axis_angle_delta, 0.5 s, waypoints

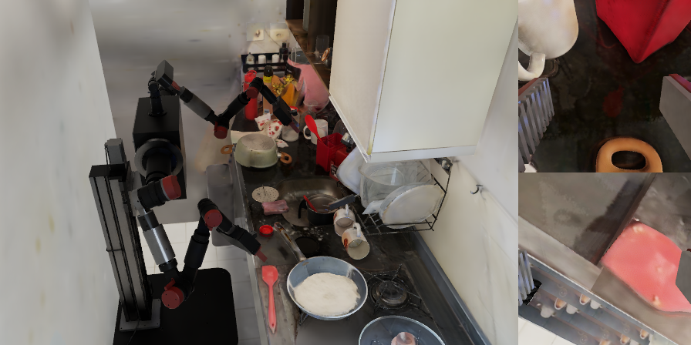R 312 -399 77, 56 2 -83, 50 -81 31, 70. L 608 328 171, 63 -13 -77, -16 -99 3, 54. Camera 154 -1553 1226, 12 82 -56, 99 -14 0

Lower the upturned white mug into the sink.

right rotation: 0.01 -0.11 -0.99 0.1
left position: 2.3 6.4 -0.2; rotation: 0.51 0.54 0.67 3.5; gripper: 5.4
